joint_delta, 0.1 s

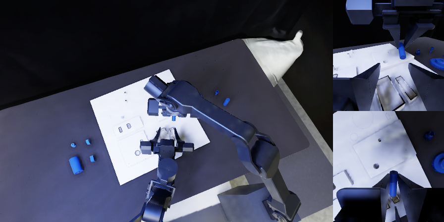R joints 31 133 124 -71 13 53, 441 -32 90, 25 -10 -96, -39 -92 0, 12. L joints -37 112 30 70 -15 -2, 379 17 76, 91 -37 -20, -38 -92 -1, 52. Camera 172 98 799, 36 -13 -92, -35 -94 0

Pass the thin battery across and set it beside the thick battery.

R500500500500500500495 L466515503526487496500
